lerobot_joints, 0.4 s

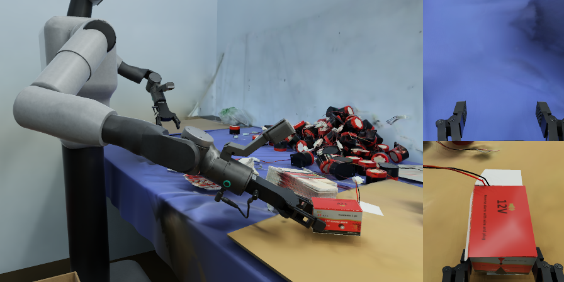R joints -44 41 48 -81 57 14 3, 256 -779 54, 70 -56 -44, -63 -78 0, 57. L joints -99 67 127 -85 -54 -9 -60, 395 240 76, 1 -71 -71, -100 -1 0, 71. Camera -222 -1248 314, 48 86 -18, 87 -48 0
{"right_j1.pos": -44.4, "right_j2.pos": 41.1, "right_j3.pos": 47.7, "right_j4.pos": -81.3, "right_j5.pos": 57.5, "right_j6.pos": 13.9, "right_j7.pos": 3.2, "right_grip.pos": 79, "left_j1.pos": -98.5, "left_j2.pos": 67.3, "left_j3.pos": 126.8, "left_j4.pos": -85.4, "left_j5.pos": -53.5, "left_j6.pos": -9.3, "left_j7.pos": -59.5, "left_grip.pos": 98}

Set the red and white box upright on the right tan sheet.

{"right_j1.pos": -43.6, "right_j2.pos": 41.2, "right_j3.pos": 46.4, "right_j4.pos": -80.0, "right_j5.pos": 57.0, "right_j6.pos": 12.5, "right_j7.pos": 3.7, "right_grip.pos": 69, "left_j1.pos": -98.5, "left_j2.pos": 67.3, "left_j3.pos": 126.8, "left_j4.pos": -85.4, "left_j5.pos": -53.5, "left_j6.pos": -9.3, "left_j7.pos": -59.5, "left_grip.pos": 100}
